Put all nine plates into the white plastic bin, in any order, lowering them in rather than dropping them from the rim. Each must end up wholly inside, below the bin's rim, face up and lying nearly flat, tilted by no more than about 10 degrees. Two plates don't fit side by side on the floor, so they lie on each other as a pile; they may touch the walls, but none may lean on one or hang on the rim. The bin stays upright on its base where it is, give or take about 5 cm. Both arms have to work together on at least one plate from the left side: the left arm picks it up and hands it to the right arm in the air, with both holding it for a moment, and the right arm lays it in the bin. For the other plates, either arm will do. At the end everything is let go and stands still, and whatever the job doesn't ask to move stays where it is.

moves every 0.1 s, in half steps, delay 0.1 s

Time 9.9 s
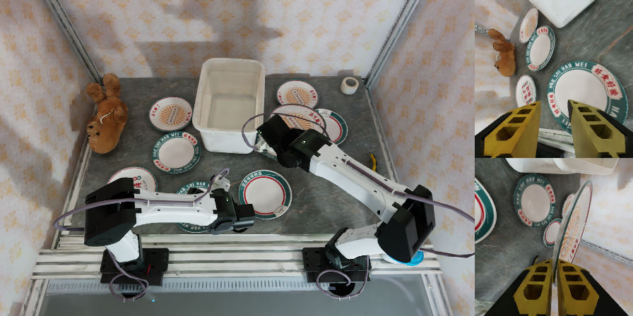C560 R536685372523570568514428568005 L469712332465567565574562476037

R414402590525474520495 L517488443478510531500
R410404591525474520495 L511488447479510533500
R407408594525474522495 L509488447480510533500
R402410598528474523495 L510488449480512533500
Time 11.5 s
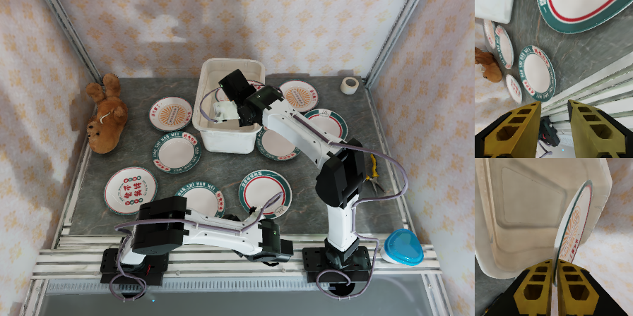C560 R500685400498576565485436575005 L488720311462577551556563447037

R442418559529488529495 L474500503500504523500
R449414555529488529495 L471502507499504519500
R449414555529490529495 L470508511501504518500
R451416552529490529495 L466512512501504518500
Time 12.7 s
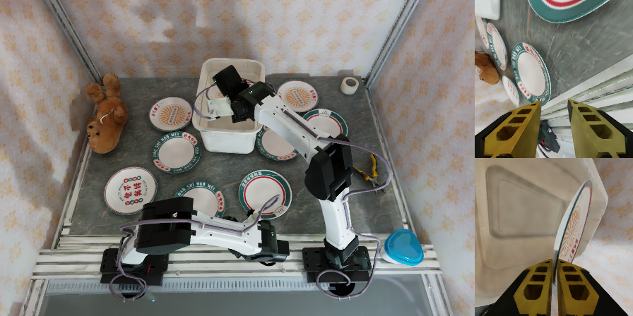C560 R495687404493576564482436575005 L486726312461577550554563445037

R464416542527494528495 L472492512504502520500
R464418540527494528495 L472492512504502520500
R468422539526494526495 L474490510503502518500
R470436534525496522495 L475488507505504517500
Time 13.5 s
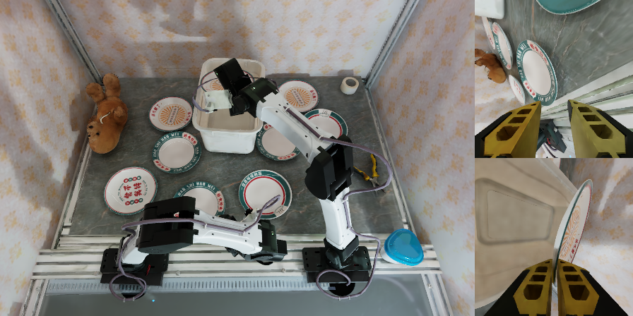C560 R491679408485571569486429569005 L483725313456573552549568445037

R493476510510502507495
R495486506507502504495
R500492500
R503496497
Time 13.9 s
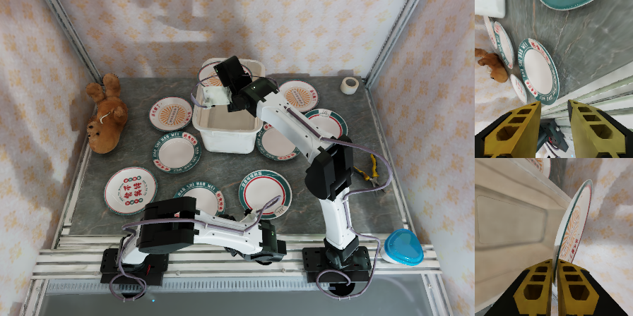C560 R490676410483567572488426566005 L483725314455573552548569445037

R503498497
R505500496
R505500496
R505500496
R505500496
R505500496
R505500496
R503500497
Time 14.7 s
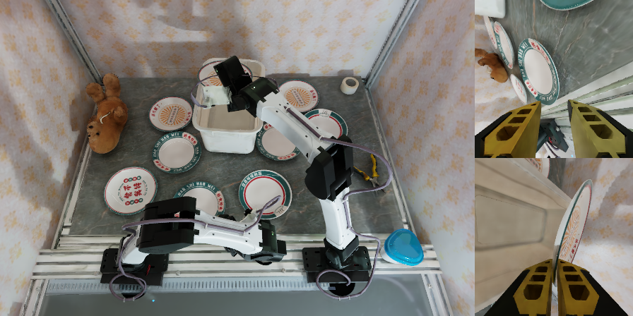C560 R490677410484567572488426566005 L483725314455573552548569445037

R503496497
R501494498
R501494498
R501494498
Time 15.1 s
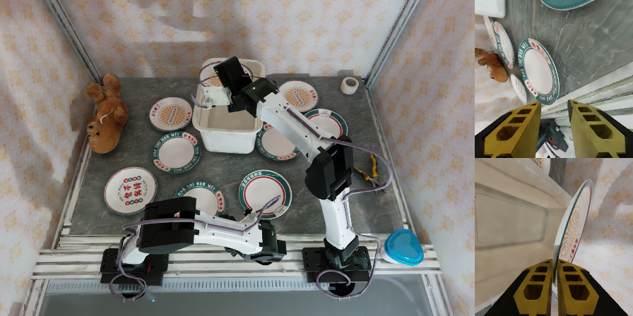C560 R491677410484567572488426566005 L483725314455573552548569445037

hold
hold
hold
hold
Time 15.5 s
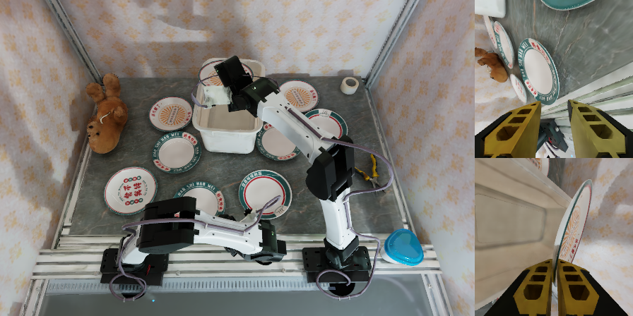C560 R491676410484567573489425566005 L483725314455573552548569445037

hold
R500524508494500500495 L501516502
R502546514489502499495 L501530504
R500574521485502498495 L497540505
R500602529478504496495 L494544508
R499612532476504497495 L495536510
R493636533474502495495 L498528513
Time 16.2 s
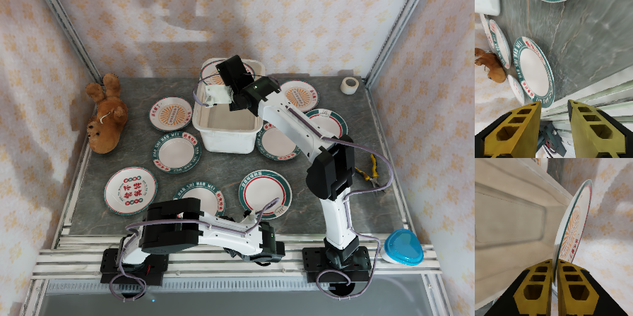C560 R493679412486568572491427568005 L482730314455573552548569446037

R488642531472500496495 L496524514
R488636529472500498495 L492522515
R488640529473500500495 L491520517
R488640529473500500495 L492518521
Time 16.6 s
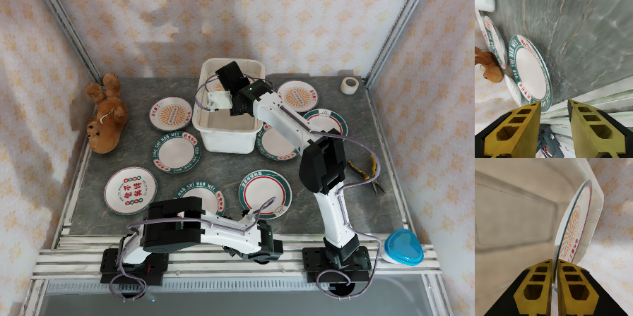C560 R493695415490575565490434575005 L481732315454573551550568446037

R488632529475502501495 L492516523
R489628526478502502495 L489512526500506500500
R489624526480502504495 L488510529500506500500
R490604522485500505496 L491504526499506498500
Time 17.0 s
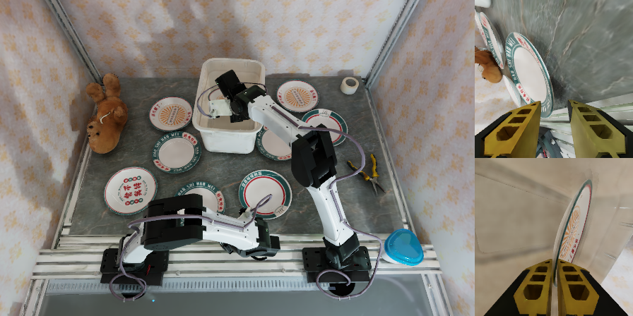C560 R494710418493581558491441580005 L478735318453573550549569446037

R488596516487500504514 L492500529501508496500
R488596510488498503500 L491496534501508496500
R490594501482498501509 L491496534502508493494
R495608491472496496500 L494496535502506493494
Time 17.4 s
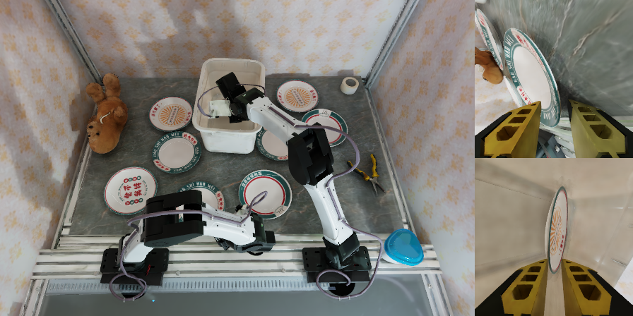C560 R492711422490578561494438578018 L475736321452572550548569446034

R501626483460496493504 L498500528502506493481
R506644477451496489505 L502502522502508493484
R513644465448496486506 L501500518502508493477
R518638455450494486500 L502494514503506495484
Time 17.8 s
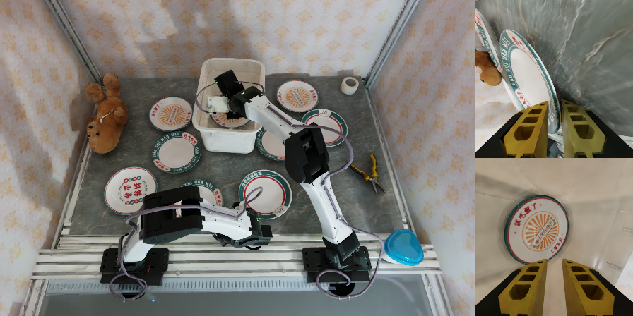C560 R490713426489578561497438578022 L474737324452572550547569446011

R519648442445494485500 L507498510500504494490
R517638445450494486500 L512506505497502490492
R518634449452494487500 L513508500495500489492
R521646444449494484500 L513514500494500487493
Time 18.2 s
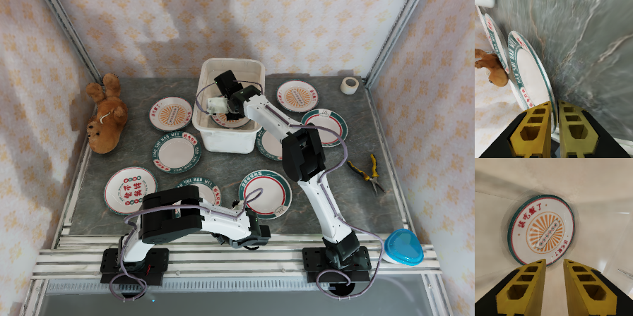C560 R490716425489581557495442581024 L473736325452569554544572447008

R520640446452496485516 L514516498492500488493
R520636448452496485516 L514516498492500488493
R522626441454496486509 L514506498492500488493
R523612435457496488500 L514496498492500488493
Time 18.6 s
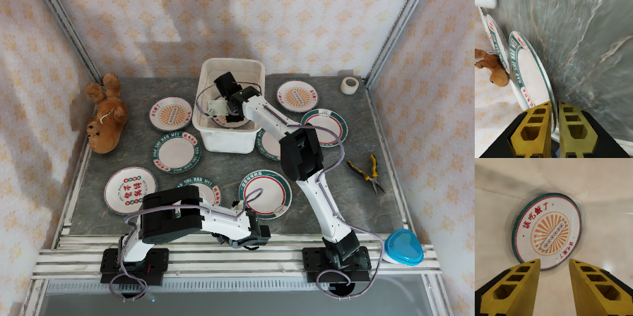C560 R490719425489583554495445583040 L473736325452569554544573447008

R521580437469496488500 L513464496492500488493
R522550439483496491500 L515434495492500486493
R516494454496496493500 L508400500494502487494
R503436476508498500500 L501380502497504488500
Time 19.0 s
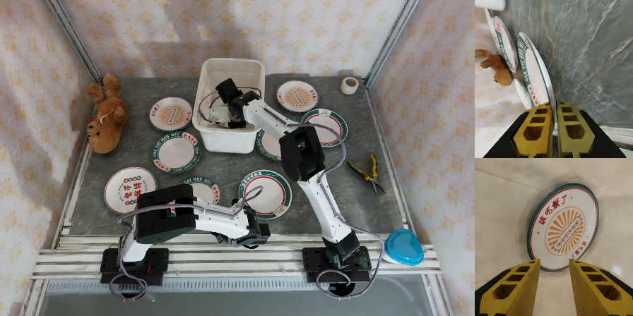C560 R494724419492586551494449586040 L474730325455572553548570447005

R499406488511500501500 L473354514504512501500
R505414480505500496500 L447338526510518512500
R516430470498502492500 L434334538515522514496
R519476465488500489500 L446372537515520516496
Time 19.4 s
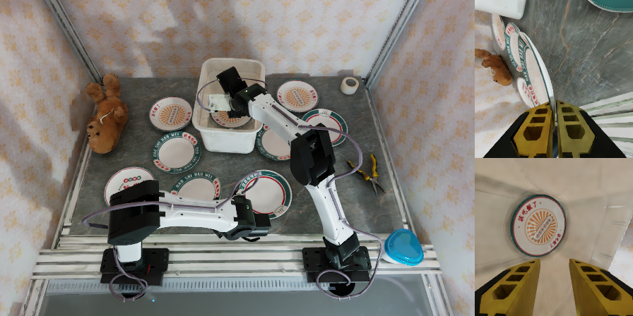C560 R492700423488575565499434575040 L472713325461575554551566445005

R527480457483500486500 L446374545518524518496
R539480447481500487500 L447372555520530517496
R549468440481502487500 L444356566522534512496
R542486444481500487500 L456376557524530510496
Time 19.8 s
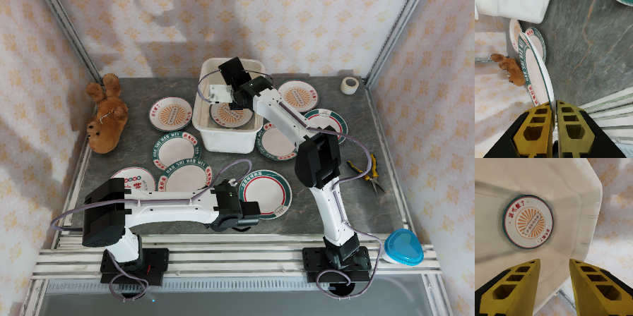C560 R495688420488572569501431572040 L465699331463572559545569443005

R555498438481500485500 L463378565524532510496
R566522435476500482500 L470382574525536514496
R579548429472500481500 L476384588526536509496
R585548433474500483500 L488380595528538502496
